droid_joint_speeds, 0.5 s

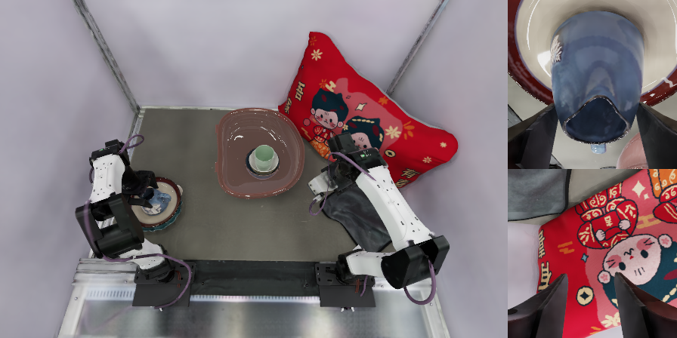R joints 17 75 74 -72 18 -104, 290 -307 220, 34 -20 -92, 84 51 20, 44. L joints 23 89 68 -70 0 -63, 240 375 112, -2 0 -100, 100 -6 -2, 71. Camera -141 22 977, 50 -1 -87, 1 -100 2

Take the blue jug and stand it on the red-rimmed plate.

[-0.01, 0.00, 0.00, 0.01, -0.02, -0.01, 0.50, 0.00, 0.01, -0.01, 0.01, 0.00, 0.00, 0.00]
